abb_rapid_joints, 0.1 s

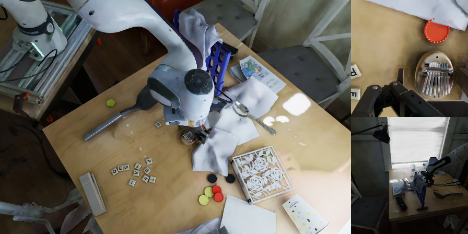R joints -21 52 4 -83 -3 134 97, 678 -213 15, -2 2 -100, 92 -38 -3, 76. Camera 727 -548 820, -13 43 -89, 96 29 0
MoveAbsJ [-20.8,52.2,3.8,-82.8,-3.3,133.8,97.1], vmax, fine, tool0;
g_MoveTo 76.2;

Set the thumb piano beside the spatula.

MoveAbsJ [-20.1,52.6,3.1,-82.9,-3.6,135.6,98.5], vmax, fine, tool0;
g_MoveTo 75.4;
